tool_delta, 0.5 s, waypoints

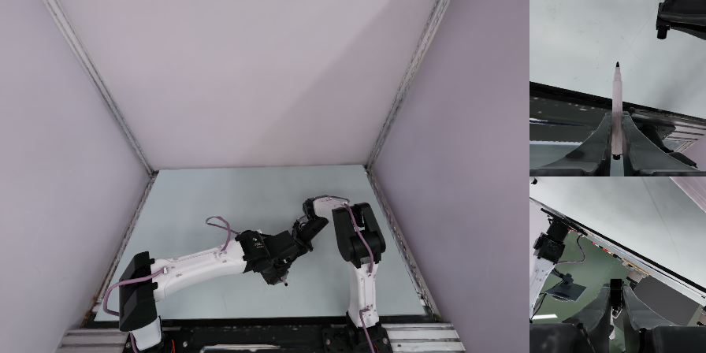R 62 808 338, -65 64 -40, 76 51 -41, 11. L 26 735 245, 19 95 24, 81 -28 51, 8. Camera 864, -3 74 68, 100 3 0

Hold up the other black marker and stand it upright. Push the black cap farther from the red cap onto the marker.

R464483491504494504489 L498520474488497495492
